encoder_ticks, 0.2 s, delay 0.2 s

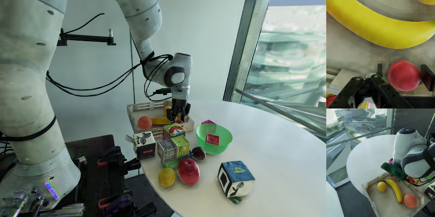R joints 15 26 4 -126 -3 151 97, 529 175 33, 0 0 -100, 97 25 0, 60. Camera 189 -449 493, 33 82 -47, 93 -36 4
2215,2340,2092,619,2014,3762,3151,60

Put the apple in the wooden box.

2190,2233,2097,594,2038,3668,3113,59
